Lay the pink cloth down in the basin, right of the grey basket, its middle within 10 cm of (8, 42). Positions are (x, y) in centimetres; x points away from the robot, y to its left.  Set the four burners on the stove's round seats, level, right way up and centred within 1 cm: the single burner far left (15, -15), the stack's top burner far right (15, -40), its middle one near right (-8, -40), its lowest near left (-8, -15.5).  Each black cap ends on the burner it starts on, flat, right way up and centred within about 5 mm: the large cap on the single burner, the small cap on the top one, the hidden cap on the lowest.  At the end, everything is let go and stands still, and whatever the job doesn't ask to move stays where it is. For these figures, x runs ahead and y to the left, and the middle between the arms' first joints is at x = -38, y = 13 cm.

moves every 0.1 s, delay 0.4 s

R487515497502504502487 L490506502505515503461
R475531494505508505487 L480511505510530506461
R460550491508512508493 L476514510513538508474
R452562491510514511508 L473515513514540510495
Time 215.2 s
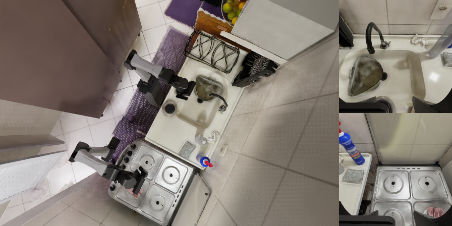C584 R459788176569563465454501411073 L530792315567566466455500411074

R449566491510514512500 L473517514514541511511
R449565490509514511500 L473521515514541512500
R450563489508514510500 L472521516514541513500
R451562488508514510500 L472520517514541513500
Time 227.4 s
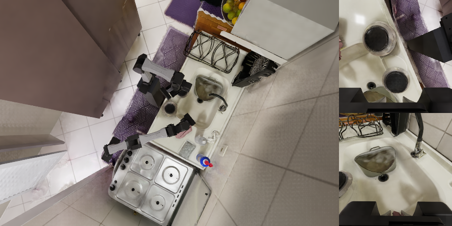C584 R541834277567551553562500421021 L513809328489598485437505578034

R490575499496497511500
R485575496496497513500
R484576495496498513500
R482576494495498514500
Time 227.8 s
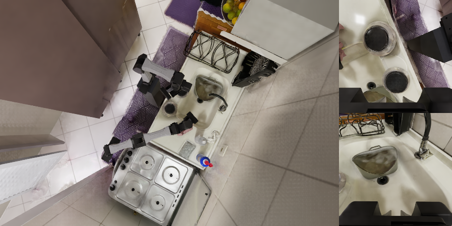C584 R546840281566550556565499424018 L513809328489598485437505578034

R481577492495499515500
R479576491494499516500
R479575491494499517500
R478575491494499517526
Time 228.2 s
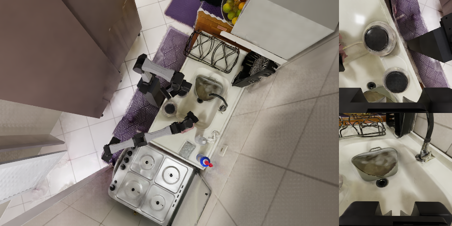C584 R549842283567546558566498425016 L513809328489598485437505578034

R478575490494499517526
R477574490494499518517
R477572489495499517500
R478569490495500517500
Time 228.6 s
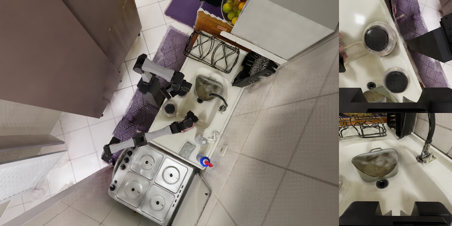C584 R549843284568545558566497425021 L513809328489598485437505578034

R478568489495500517500
R476558487495500517500
R476547486496500516500
R475537484496501515500
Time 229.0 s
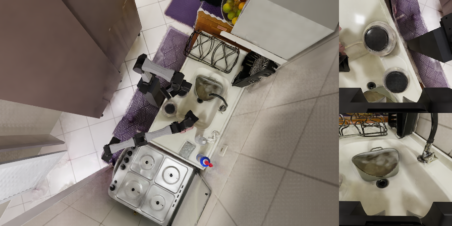C584 R549844285567545559567495426043 L513809328489598485437505578034

R475526482496501515500
R476515480497501513500
R479503479498501511500
R479493477498501509500
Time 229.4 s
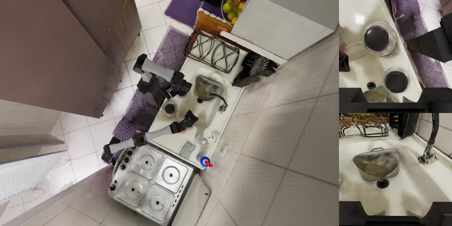C584 R549844285567544560568495427043 L513809328489598485437505578034

R480483477499501507500
R478473475499501505500
R477462477
R480453480
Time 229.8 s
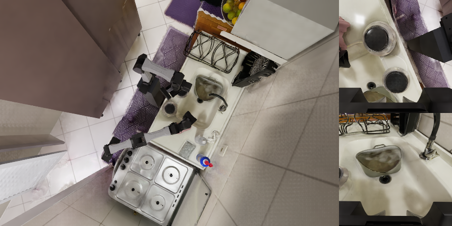C584 R544844282565548559569497427043 L513809328489598485437505578034

R485445483502499495500
R494444488502499492500
R500444491503499490500
R506448497503499489500
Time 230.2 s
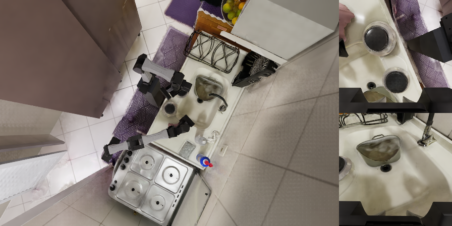C584 R535844274560557556567502426043 L513809328489598485437505578034

R507454500503498490500
R509458501503498490500
R509459502503498490500
R510458502503499489500
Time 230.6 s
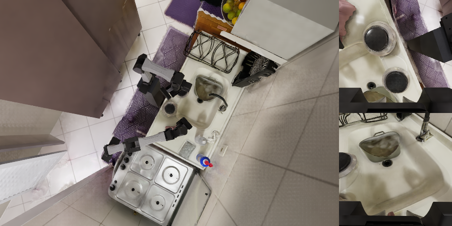C584 R530840269559559555566504425043 L513809328489598485437505578034

R511458501503499489500
R510460501503499489500
R510467501502499491500
R508480501502499493500
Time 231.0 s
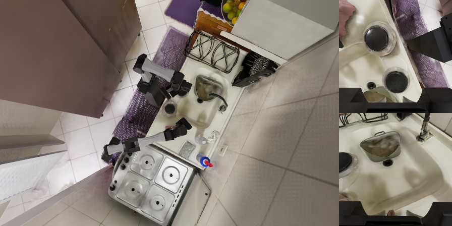C584 R529839269558560555566505425043 L513809328489598485437505578034

R505495502501500497500
R502503502
R500505501
R500506501
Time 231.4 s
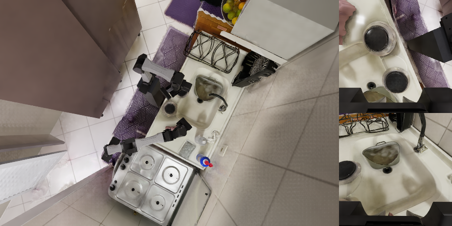C584 R531829269562554557567501426043 L513809328489598485437505578034

R500506501
R500506501
R500505501
R500505501
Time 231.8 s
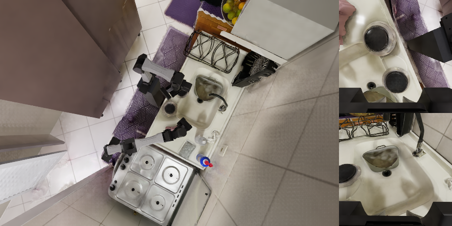C584 R532827269563552558567500426043 L513809328489598485437505578034

R500505500
R500505500
R500505500
R478504484493507511517
R455503467487514520517
R435495456484519526511
R423480451483521526500
R421474452484520524500
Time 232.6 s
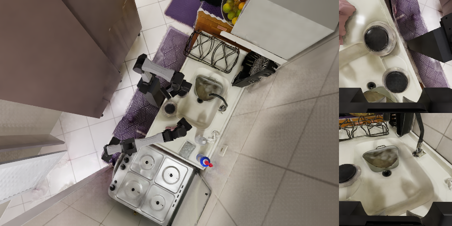C584 R532828269563552557567500426046 L513809328489598485437505578034

R420480454485519523500
R424498458487517524500
R428512461488515524500
R442515469490512520500
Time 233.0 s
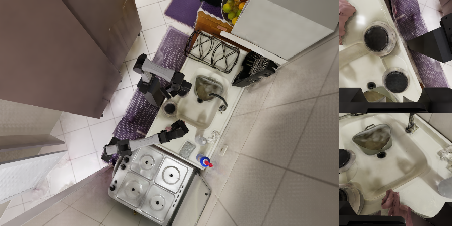C584 R517827258558572539554502416061 L513809328489598485437505578034

R454510476492509515500
R471501485495505509500
R482494490498503504500
R487491493
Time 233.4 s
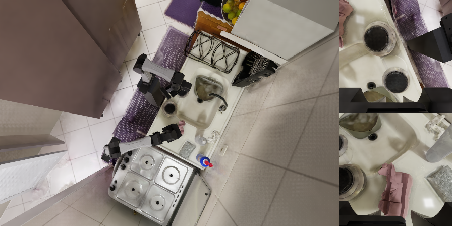C584 R499824248548585522540501408061 L513809328489598485437505578034

R489491494
R490491494
R490491494
R491493495
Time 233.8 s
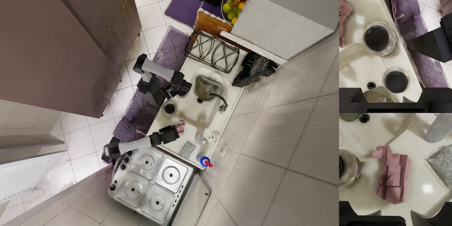C584 R493827245540590516536501407061 L513809328489598485437505578034

R494496496
R497501498
R498503499
R499503500
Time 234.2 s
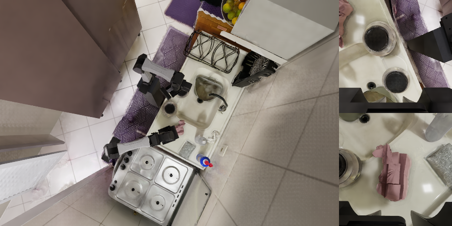C584 R491826244540590516535501406061 L513809328489598485437505578034

R500503500
R501502501
hold
hold
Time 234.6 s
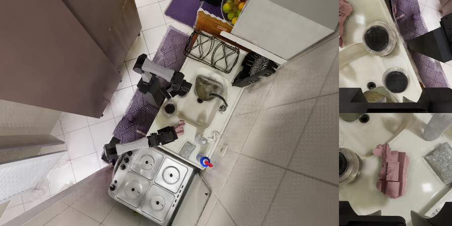C584 R490824243540590515535501406061 L513809328489598485437505578034

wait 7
R498498503508510499492 L500500499499499500500
R494496506517521499492 L501500498499498500500
R486494503523528500500 L502501490499498499540
R482485499527531499500 L503501482498498499540
R484477499528532496500 L503503466498501498527
R485475500529532495500 L504504454497503498506
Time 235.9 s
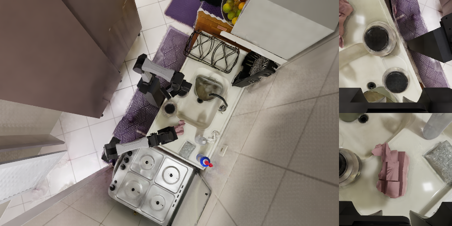C584 R489826244540590516530503405052 L513809328489598485437505578034

R484478501528532496500 L505506438497505498500
R483481501528531497500 L507504428495506497500
R483482500528531498500 L509505422495506495500
R482483499529531498500 L509507421495506494500
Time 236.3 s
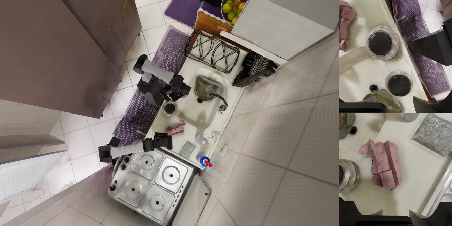C584 R481826240543588520499523403053 L512809322489598484439506579075

R482482499528532498500 L509512423497505494500
R481483498528532498500 L509515425499505493500
R480484498527531498500 L509520429500505493500
R480485496526530498500 L509522432501505492500
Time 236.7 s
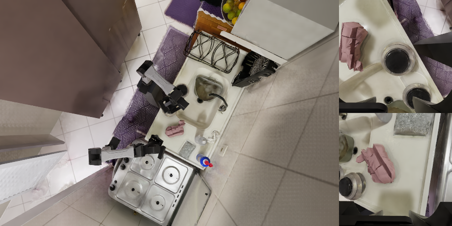C584 R473824238550583525468544416053 L511812300488598484449508586074

R481487496523526498500 L509521441501503493500
R483488497520522498500 L509519449501502493500
R488490499515516497500 L509512463501501494500
R492492500511511497500 L509508474500500495500
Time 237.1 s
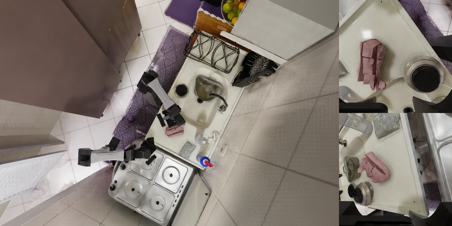C584 R464822235558577525443561444053 L510818276489598485459510591074

R497493502508506497500 L509503486500499496500
R500494502505503498500 L508502493500499497500
R501495502503500498500 L508501496501499497500
R500495502502499497500 L507502496501499497500
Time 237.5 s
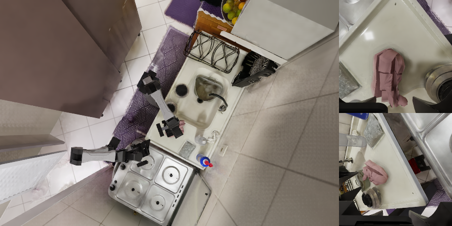C584 R458821233564573523434568469053 L510825260492599486464510593074

R500495502502499497500 L507502497
R500496502502499497500 L506502498
R500496502 L505502498
R500498501 L503501498
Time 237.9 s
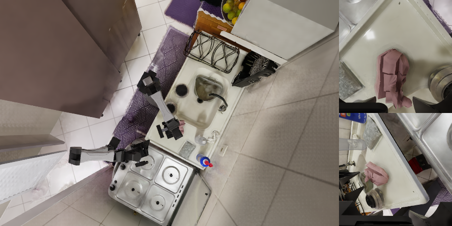C584 R457820233565572523432569475053 L510825259493599486464511593074

R500499501
hold
hold
hold
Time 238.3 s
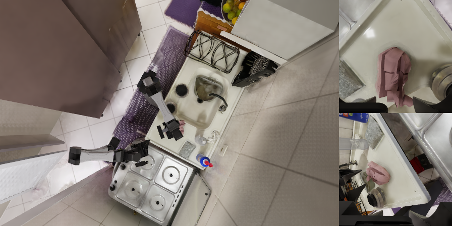C584 R457819234566571525434571475053 L512826258495599486464511593074

hold
L502509495499500496500
L505518491499499492500
L502529492500500492500
L498535496502500493500
L499533498502500496500
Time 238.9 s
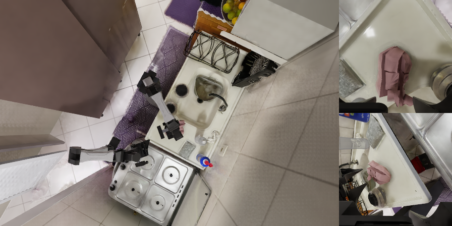C584 R457819234567570525435571475053 L512825258496599486464511593074

L501530499501500497500
L502525500501499498500
L502523503
L501518503501499500500
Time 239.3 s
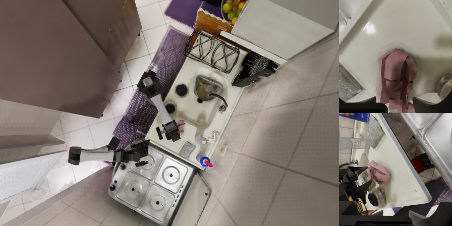C584 R457819234567570525435571475053 L511833256502599487466513593074

L499518505
L497516507503500502500
L496515508504500502500
L496514509504500503495
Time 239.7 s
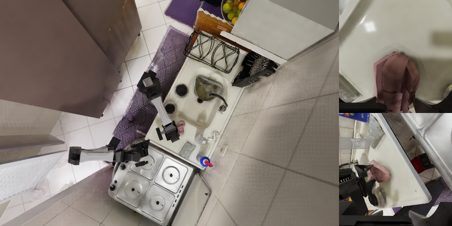C584 R457819234567570525435571475053 L512838254505599487466514593074

L495513510504500503495
L495512510504500503490
L495511509504500502490
L496509508503500502490
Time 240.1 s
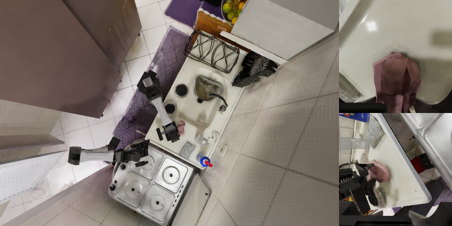C584 R457819234567570525435571475053 L512840254506599486466515593073

L497507506502500502490
L498505504502500501495
L499502503501500501490
L499502503501500501490
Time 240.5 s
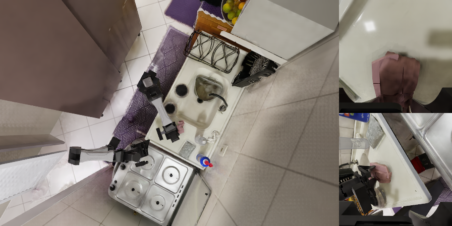C584 R457819234567570525435571475053 L512841255505599488465513593058

L499502503501500501495
L499502503501500501490
L499502502501500501495
L499502502501500501495
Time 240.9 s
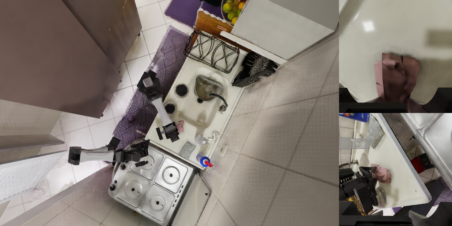C584 R457819234567570525435571475053 L512842255505599488465513593052

L498494507503501502495
L497485512505501502505
L499475511504501502500
L502465507
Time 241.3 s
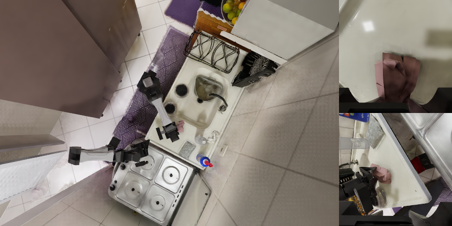C584 R457819234567570525435571475053 L512842255505599489465512593051

L508458499497500499500
L513455492493500497500
L513460490492500496500
L511464490492500496500
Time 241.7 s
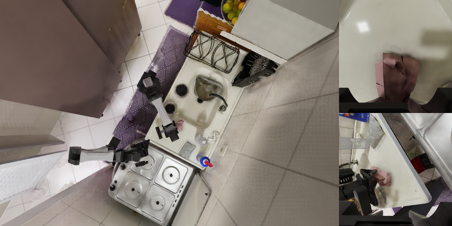C584 R457819234567570525435571475053 L510841259502600495466505594051

L509468489492501495500
L508471488492501495500
L509473488492501495500
L509473487492501495500
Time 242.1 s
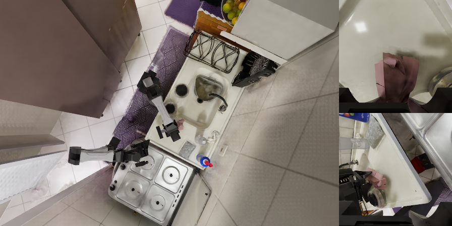C584 R457819234567570525434571475053 L511835260500600497465503593051

L509473487491501495500
L509473486491501495500
L508477488492500495500
L507480491493500496500
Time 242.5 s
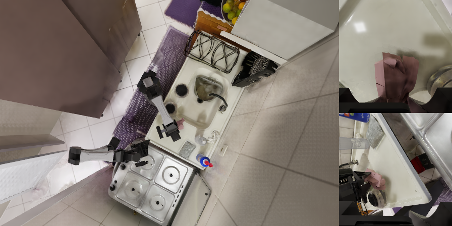C584 R457819234567570525434571475053 L511834261500600497465502594051

L505485494495500497500
L504492497497500498500
L502499499
L501503500
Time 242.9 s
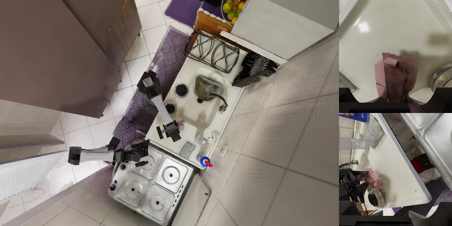C584 R457819234567570525434571475053 L512831259502600493466507594050

L499503501
L499503502
L499503502
L499503502
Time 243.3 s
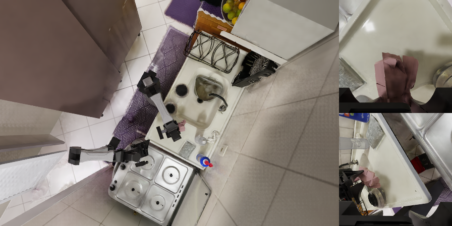C584 R457819234567570525434571475053 L513827257504599489466512593050

L499503502
L499504502
L499503502
L499503502
L499503502
L499503502501500501505
L499502501
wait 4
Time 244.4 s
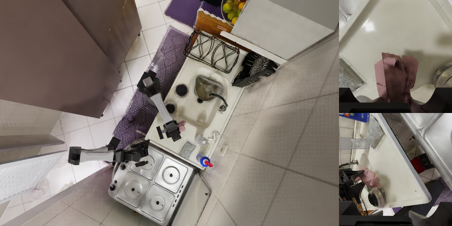C584 R457819234567570525434571475053 L513828257504599489466512593049

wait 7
L515500510501499499500
L529499520502497498500
L544499532502494497500
L551498539503493497500
L553498540503493496500
L552498537502494496500
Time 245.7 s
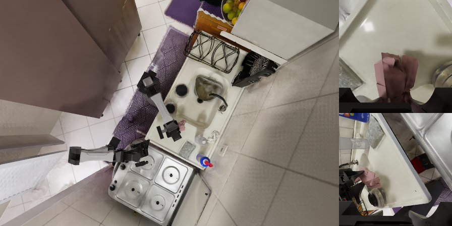C584 R457819234567570525434571475053 L515828259504599490465511593048

L549503533501495496500
L548508529501495496500
L544520526501496497500
L542527523500496497500
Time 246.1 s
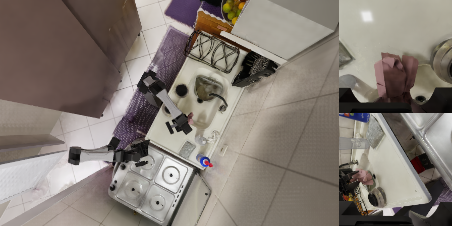C584 R457819234567570525434571475053 L531827271506599492456510589048

L537534520500497498500
L532539518500497498500
L523545514
L517549509500499499500
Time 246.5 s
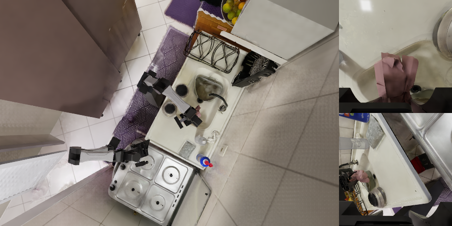C584 R457819234567570525434571475053 L544829282508599494449509586048

L510550503
L507549499499500499500
L504545497
L502542497500501499500
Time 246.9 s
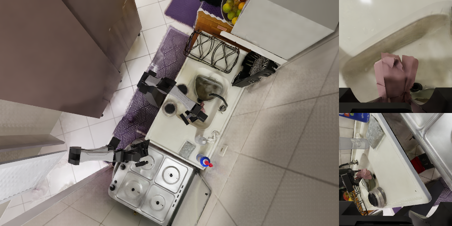C584 R457819234567570525434571475053 L555841291508600495444509582048

L501534498
L500529499500500500500
L500521499
L500516499
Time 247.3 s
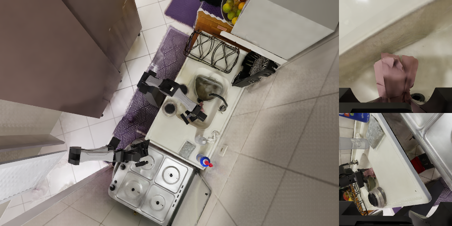C584 R457819234567570525434571475053 L556855292507600496444507582048

L499512500
L498510500
L498509501501500501526
L497509501501500501526
